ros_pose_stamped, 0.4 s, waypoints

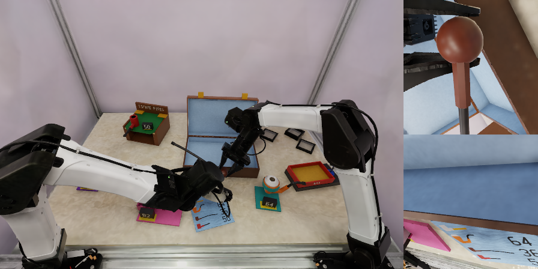R 274 -58 86, -33 50 -80, -37 -85 -38, 29. L 240 10 133, 84 -27 -47, -30 50 -82, 41. Camera -172 28 638, 76 -1 -65, -1 -100 1
right_pose: {position: {x: 0.2739, y: -0.0579, z: 0.0861}, orientation: {x: -0.938, y: 0.144, z: 0.210, w: 0.234}}
right_gripper: {position: 0.0285}
left_pose: {position: {x: 0.2400, y: 0.0105, z: 0.1335}, orientation: {x: -0.360, y: 0.778, z: -0.350, w: 0.377}}
left_gripper: {position: 0.0414}

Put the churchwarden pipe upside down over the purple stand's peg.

right_pose: {position: {x: 0.2741, y: -0.0581, z: 0.0864}, orientation: {x: -0.938, y: 0.143, z: 0.210, w: 0.236}}
right_gripper: {position: 0.0000}
left_pose: {position: {x: 0.2642, y: -0.0013, z: 0.1254}, orientation: {x: -0.364, y: 0.780, z: -0.352, w: 0.368}}
